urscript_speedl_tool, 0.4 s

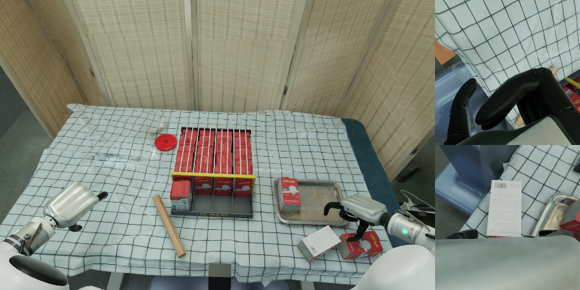R 381 732 324, -51 82 -27, -48 -1 88, 83, tips -15 77 134, -25 150 140, -30 84 91, -39 83 66, -55 82 58. L -341 659 329, 7 98 21, 50 -22 84, 87, tips 2 72 139, 14 150 148, 20 81 84, 34 84 73, 49 86 63. Camera 827, 1 75 66, 100 -2 0

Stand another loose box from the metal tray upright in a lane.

speedl(in_tool([-0.015, -0.003, 0.021, -0.02, -0.02, 0.06]), a=5) # right
rq_move(16) # right
set_thumb([0.000, 0.000, 0.000]) # right
set_index([0.000, 0.000, 0.000]) # right
set_middle([0.000, 0.000, 0.000]) # right
set_ring([0.000, 0.000, 0.000]) # right
set_little([0.000, 0.000, 0.000]) # right
speedl(in_tool([0.000, 0.000, 0.000, 0.00, 0.00, 0.00]), a=5) # left
rq_move(15) # left
set_thumb([0.000, 0.000, 0.000]) # left
set_index([0.000, 0.000, 0.000]) # left
set_middle([0.000, 0.000, 0.000]) # left
set_ring([0.000, 0.000, 0.000]) # left
set_little([0.000, 0.000, 0.000]) # left
